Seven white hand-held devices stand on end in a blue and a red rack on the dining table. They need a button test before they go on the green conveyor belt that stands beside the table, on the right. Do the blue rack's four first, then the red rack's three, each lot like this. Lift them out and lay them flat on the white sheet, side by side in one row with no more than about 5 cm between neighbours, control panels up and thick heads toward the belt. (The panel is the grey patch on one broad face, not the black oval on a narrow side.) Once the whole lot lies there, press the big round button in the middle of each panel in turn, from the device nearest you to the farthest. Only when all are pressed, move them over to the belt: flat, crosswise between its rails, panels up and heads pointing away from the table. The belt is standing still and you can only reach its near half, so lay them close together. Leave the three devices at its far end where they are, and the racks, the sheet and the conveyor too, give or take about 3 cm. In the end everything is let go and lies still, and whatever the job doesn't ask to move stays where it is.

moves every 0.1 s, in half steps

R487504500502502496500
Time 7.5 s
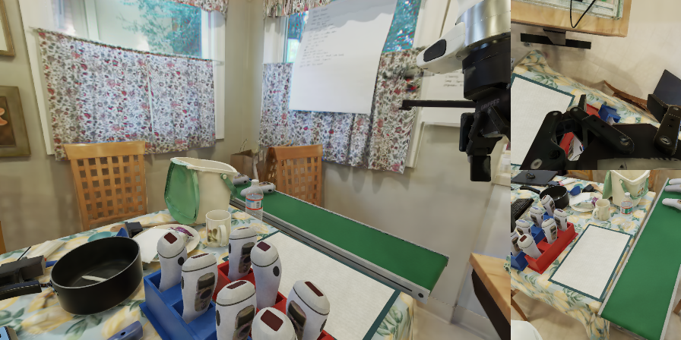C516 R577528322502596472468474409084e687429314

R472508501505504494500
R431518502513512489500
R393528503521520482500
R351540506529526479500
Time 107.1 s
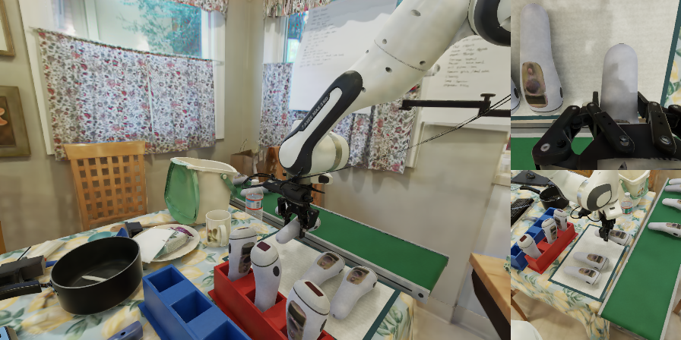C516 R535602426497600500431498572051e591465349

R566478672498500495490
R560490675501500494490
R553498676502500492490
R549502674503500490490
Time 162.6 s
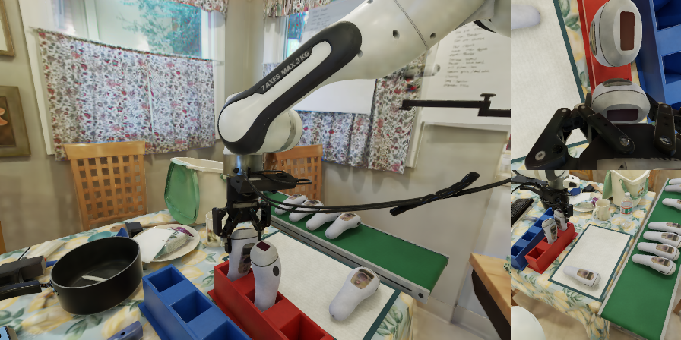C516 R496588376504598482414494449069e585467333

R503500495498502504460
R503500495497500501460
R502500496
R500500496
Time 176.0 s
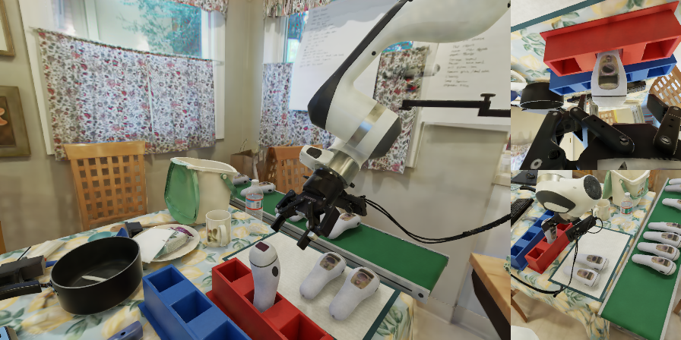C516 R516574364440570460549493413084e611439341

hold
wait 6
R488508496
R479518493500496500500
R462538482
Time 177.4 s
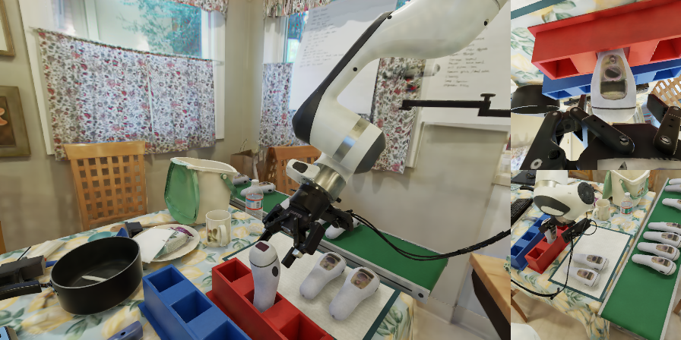C516 R508583359441569459550492414084e603446340

R465542484
R478524495
R487510500
R492502503
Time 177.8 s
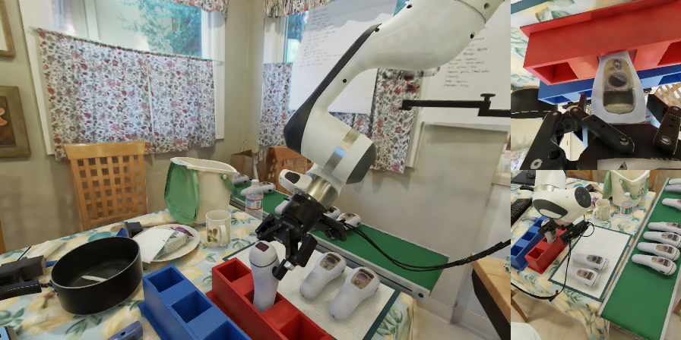C516 R505587358441569459551492414084e599450341

R496500503
R497500501502500501460
R500500500502500501460
R498500499500500500460
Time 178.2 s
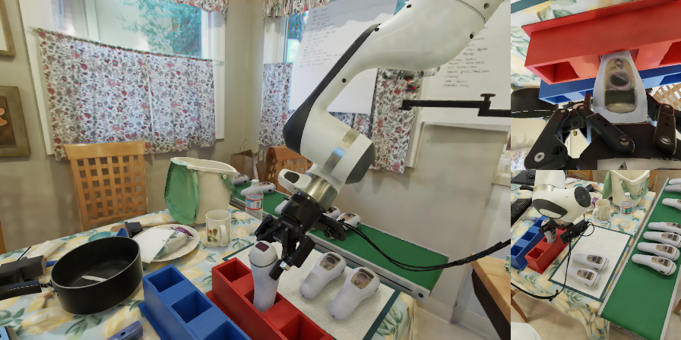C516 R504587358441570459551492414071e599450341

R500500500499500502460
R501500503499500502460
R501500503499500502460
R501500503500500500460
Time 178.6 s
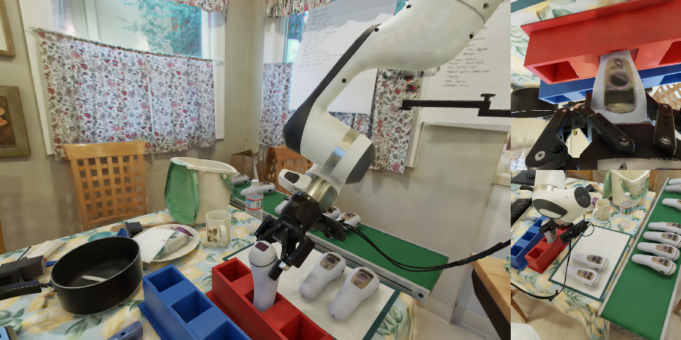C516 R504587358441569459551492414069e599450341

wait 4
R500488500
R500476500
R500442500
R500406500
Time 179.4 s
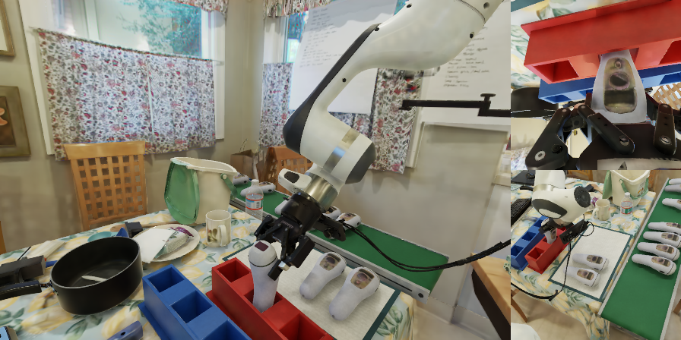C516 R504586358441569459551493414070e600449341

R502362501
R504326500
R510322498491510495490
R519334494485516490490
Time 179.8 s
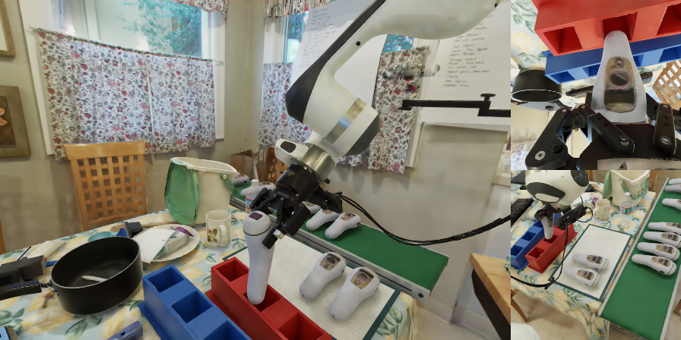C516 R501567359440569460549493413069e608441339

R529378488473528479490
R533422484463536472490
R533460481451546461490
R530480482443554454490
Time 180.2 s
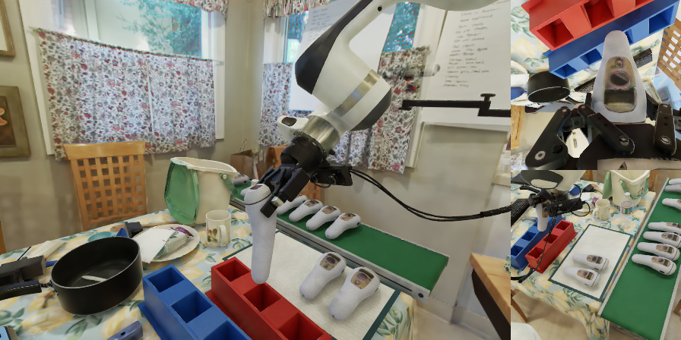C516 R501556360439569460529473408069e615436337

R531494492437560452490
R534498500436564451490
R544516523434564450490
R554532544432566449490
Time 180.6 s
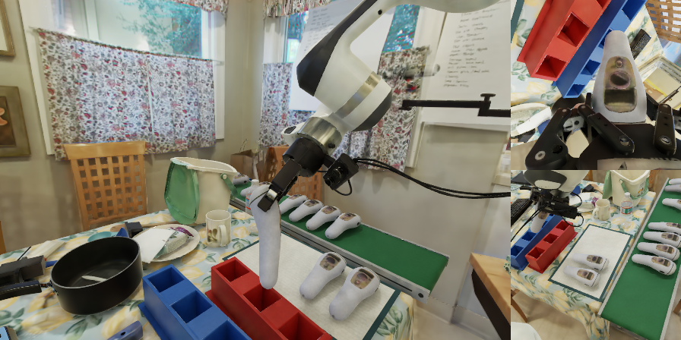C516 R504558362441570459490444418069e615436337

R566552568433566447490
R574564584433566447490
R575570593433566447490
R571572598432566449490
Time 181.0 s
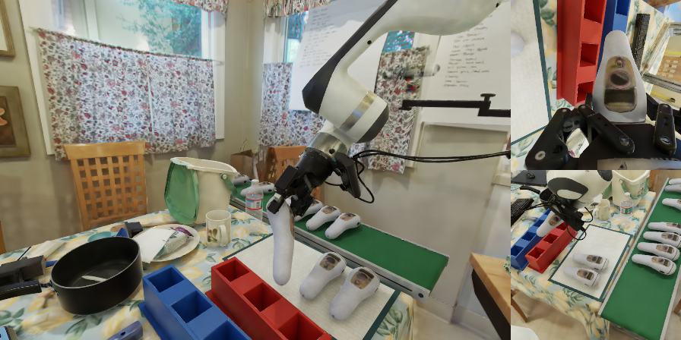C516 R514568375443571458451430449069e611440343

R565570597433566447490
R562572598433566447490
R560572597434566445490
R560572597434566445490
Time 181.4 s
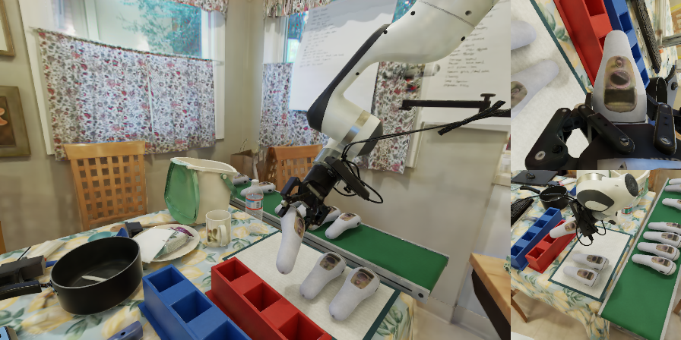C516 R524580391444571457424435493069e607448352

R560572597434566445490
R562572598434566445490
R559568594434566445490e481578571
R558566591437564444490e485580571
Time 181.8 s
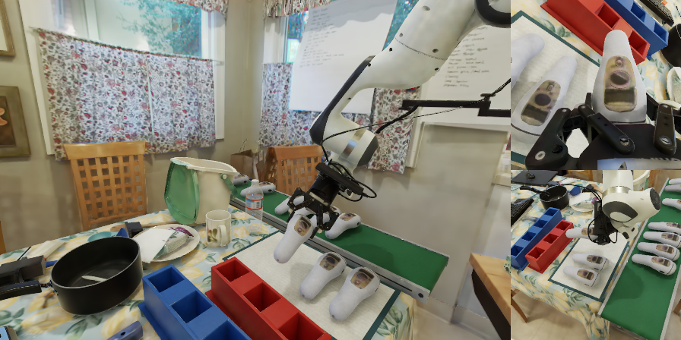C516 R534592407445571456417460538069e603458361

R547564574443556450490
R536562557447550454490
R521568529458536464490
R512574511466526471490
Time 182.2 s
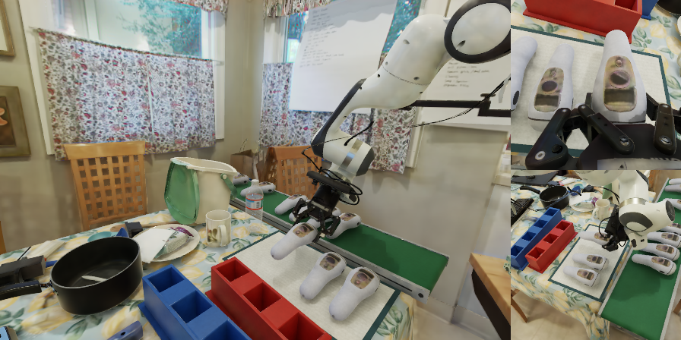C516 R539603416447571454425485564069e601468369

R505562498475514478490
R498546495481508485490
R496520495486504493490
R495498497488504496490
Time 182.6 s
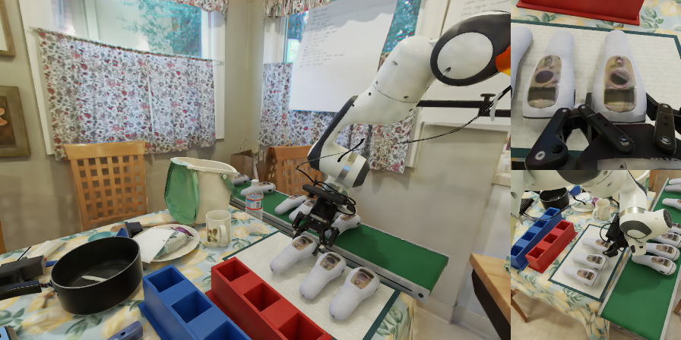C516 R540613416450572453426493567069e599476371

R495486497488504496490
R495478497488504498490
R497478496489504499490
R498480495489504499490
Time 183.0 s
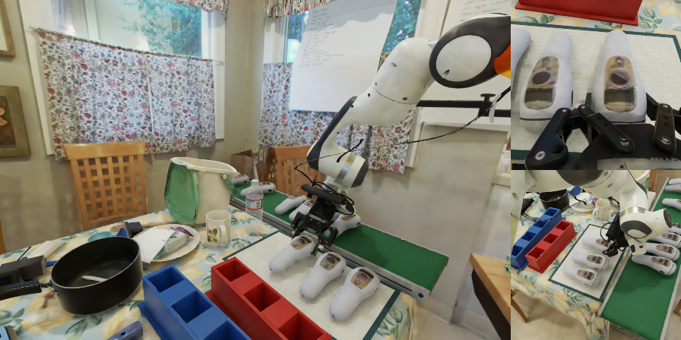C516 R539613416449572452427494568069e599477372

R502484496490502497490
R502488496495502497490
R504492497
R506496497
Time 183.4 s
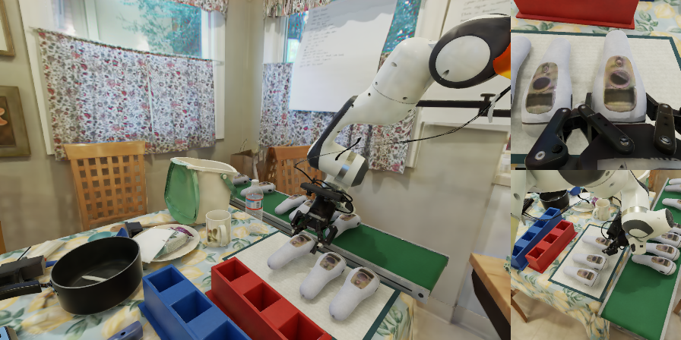C516 R539611416448570451428496570069e599477372

R506496497
R506496497
R506496497
R504496497
